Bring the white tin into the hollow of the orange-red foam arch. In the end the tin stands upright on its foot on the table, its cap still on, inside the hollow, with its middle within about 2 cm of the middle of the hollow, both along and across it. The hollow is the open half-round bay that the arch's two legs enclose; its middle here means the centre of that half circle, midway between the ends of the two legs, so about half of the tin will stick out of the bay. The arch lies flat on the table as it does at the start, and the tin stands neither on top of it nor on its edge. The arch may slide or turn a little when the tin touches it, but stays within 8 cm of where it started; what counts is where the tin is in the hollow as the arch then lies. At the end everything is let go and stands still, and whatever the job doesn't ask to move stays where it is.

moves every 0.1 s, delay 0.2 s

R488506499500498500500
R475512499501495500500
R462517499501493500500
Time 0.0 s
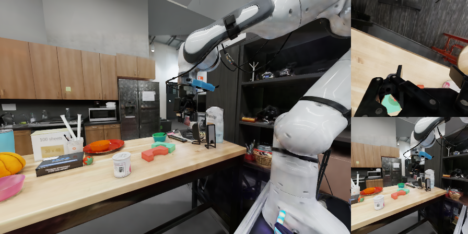C507 R512527387498600494436494424088e612445326

R453520500501492500500
R449521501501491500500
R460515503501493500500
R460514504501493499500
R459514505502492500500
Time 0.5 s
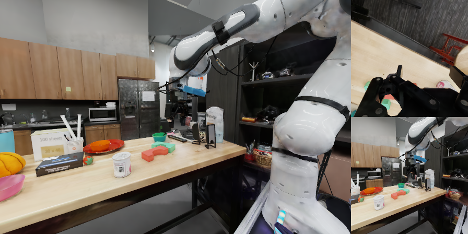C507 R501533385498600495441495419088e605443332

R454515505503491500500
R463512504502492500500
R461514504502492499500
R458515505502492500500
R453517505503491500500
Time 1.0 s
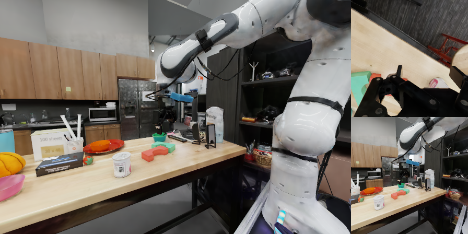C507 R488539385499600495448495415088e594441340

R462513505502492500500
R460514504502492500500
R457515505502492500500
R452516504503491500500
R461513504502493500500
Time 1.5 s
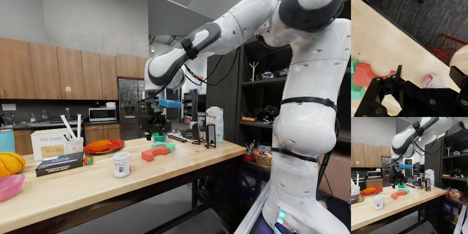C507 R476545385500600496455496411088e583442347

R459515503502493500500
R456515504502493501500
R453516504503492501500
R460513503502493501500
R463512503502494500500
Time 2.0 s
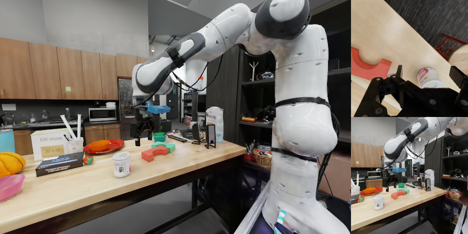C507 R463551385500600498464498407088e571446354

R467510504502495501500
R470507504502496501500
R473506503502496501500
R477505503502497501500
R480503503502497501500
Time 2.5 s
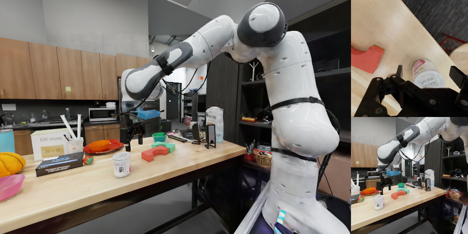C507 R452556384501600499470499405088e562450359

R482502503
R484502504
R485502504502498500500
R485502503
R488501503
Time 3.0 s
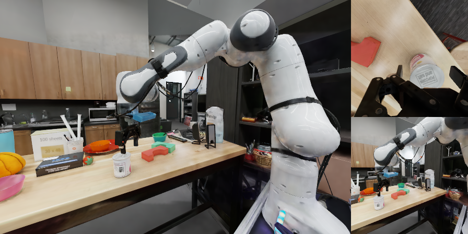C507 R447559384500600499473499404088e558453361

R491499503
R494498503
R496497504
R497496503
R498496503
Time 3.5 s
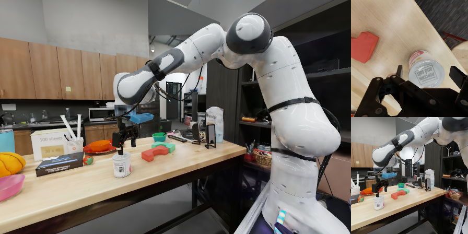C507 R445560384500600499474499403088e555454362

R498497502
hold
hold
hold
hold
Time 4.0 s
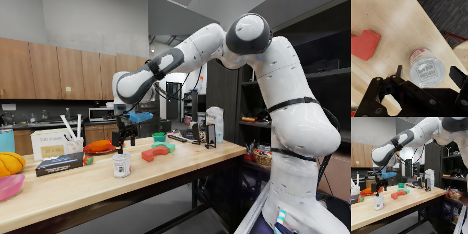C507 R444559385500600501474501403088e555454362

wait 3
R502502495
R503505490
R504516490
R505526492
R502533496
R497534500
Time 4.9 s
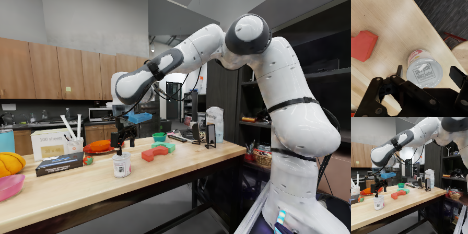C507 R444560383501600500474501403088e554455362

R494530501
R490521502
R488513503
R486506504501499503500
R485503504501499503500
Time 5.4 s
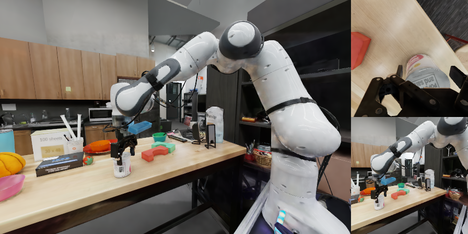C507 R443571382503600500474501403088e551458364

R485503505
R485504505
R485505505
R488505504
R491504503
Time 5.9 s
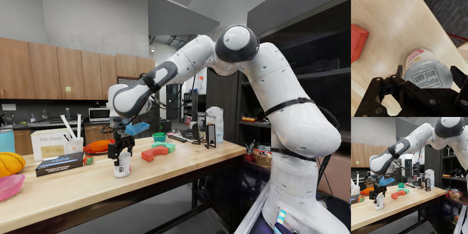C507 R440572383501600500475500403088e548460366

R494503503
R496501503
R498501503
R498501503
R499501502
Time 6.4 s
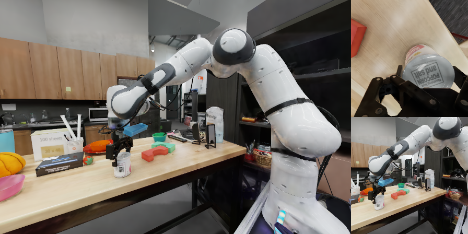C507 R438572384501600500475500403088e547462366

hold
hold
hold
R500500500500500501460
R500500500499500500460
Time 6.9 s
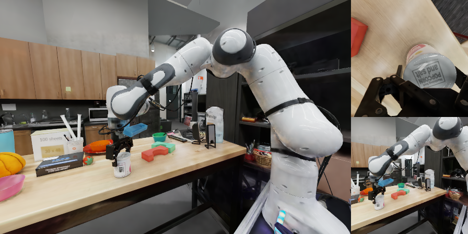C507 R437573384501600501475501403088e546462366

R501500499499500500460
R502501499499500500460
R502501499499500500460
R502501499499500500460
R502501499
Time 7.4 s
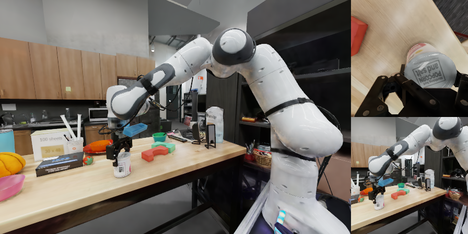C507 R437572385500600501475501403079e546462366

R502501499
R502501499
R502501499
R502488499
R502475499
R506455502500502500490
R510437505500504500490
R521441513500506499490
R531452520500507499490
R536469523500507499490
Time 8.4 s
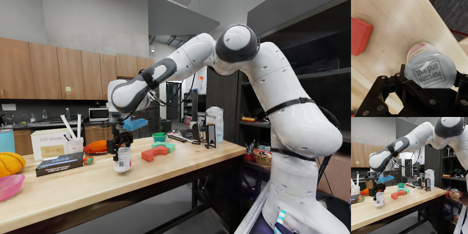C507 R438564386499600501472500404079e549459365

R541484525499507498460
R545492525499507498460
R544494524500506499460
R543493525500506499460
R542491525500507500490
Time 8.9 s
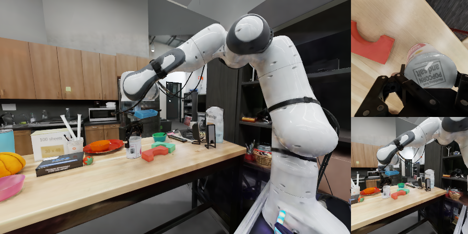C507 R449556396500600500464500407078e558453363

R540490524501507501490
R540491525501507502490
R539493524501506502490
R537494522501506501490
R527494515501504501490
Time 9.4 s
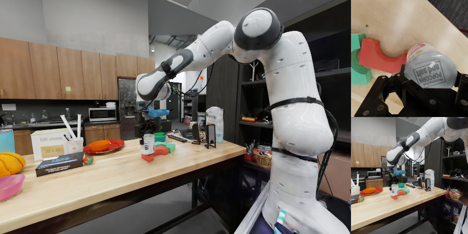C507 R463556407501600500455501411078e565449362

R522496511500503501490
R517498508500503502490
R516499508500503502490
R514498508501502502490
R512497507501502501490
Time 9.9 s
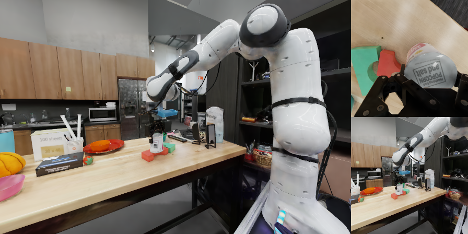C507 R473558414502600500450501414078e570447361

R509495505
R508495504
R507495504501501502490
R507495504
R507494504500501502490
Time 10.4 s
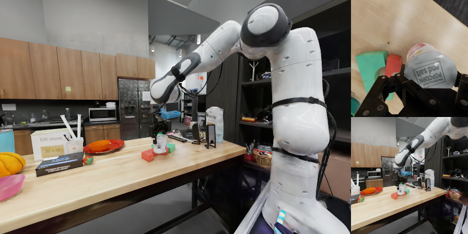C507 R478560417502600500447501415078e571447361

R504493502
R502492501
R500492500
R499492499
R499492499
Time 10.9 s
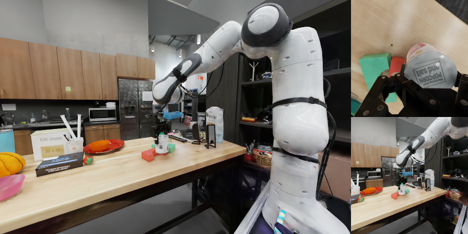C507 R480561418501600500446500416078e572446361

R499492499
R500494499
R500497499
hold
R500502499
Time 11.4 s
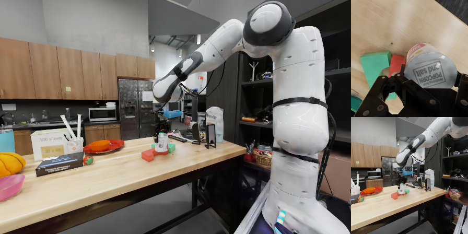C507 R479558418500600500447500415078e573446360

R500502499
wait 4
R498513501
R498523502
R497529502
R495531504
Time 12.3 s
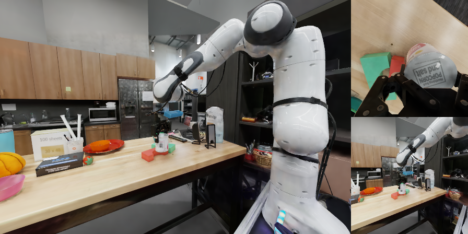C507 R480559418500600500447500415078e573446360

R494527506
R493522507
R493518508
R493514509
R492511510
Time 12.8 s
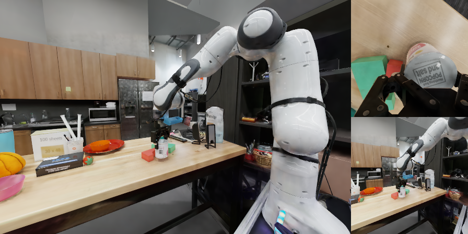C507 R479568418500600499447499416078e570448363

R492509512
R491508513
R490508514
R491507513
R493505512
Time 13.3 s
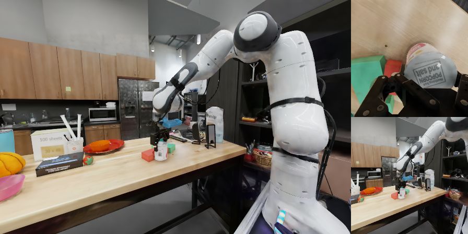C507 R478571419499600498446498416078e568449365

R494504511
R495503510503500498490
R496502510503500498490
R496502510503500498490
R497503508
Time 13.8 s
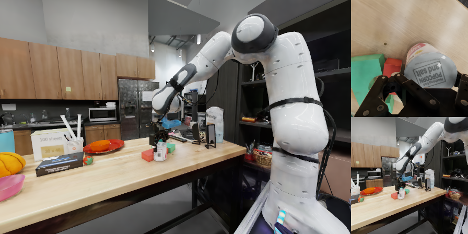C507 R477572419499600498447498416078e567450366

R498502505
R499502502
hold
R501501498
R502501498
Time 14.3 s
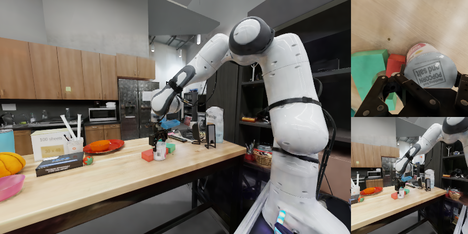C507 R476573422500600501446501416078e565451368

R502501498
R502501498
R502501498
R502501498
R502501498
R502501498
R502501498
R502501499499500500514
R502501499499500500511
R502501499499500500511
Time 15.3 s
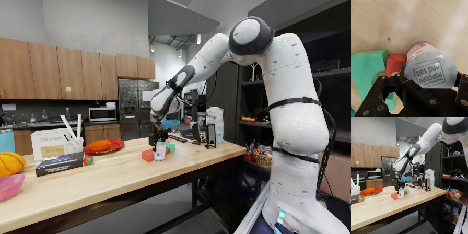C507 R476573422500600501446501416078e565451368

R500500500500500501506
R499498500
R498496501
R498496501
R498496501
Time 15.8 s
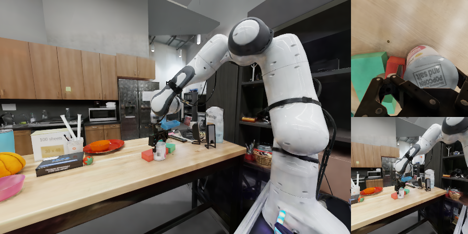C507 R476574422502600500446501416088e565451368

R498496501
R499497500
R500498500
R501486499
R502475499
R505458496
R510446493
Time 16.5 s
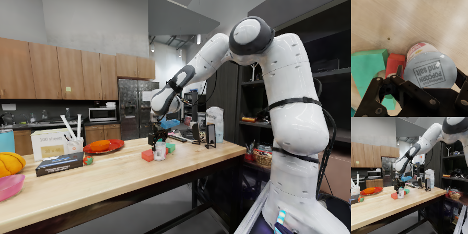C507 R475572422500600501446501416088e566450367

R515437490
R518433488
R514452491498499498500
R509472493498499498500
R505491496497499498500
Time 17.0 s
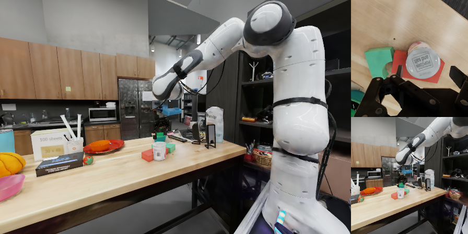C507 R478553420499600503445502416088e574446360

R502502498497499498500
R501505499497498498500
R500505499497498498500
R499504500497499499500
R498502500
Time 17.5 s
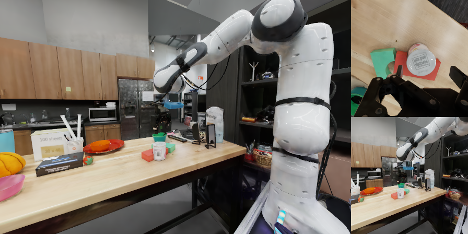C507 R480547419500600502446502416088e577444357

R497499501
R496498501
R497497500
R498498500
hold
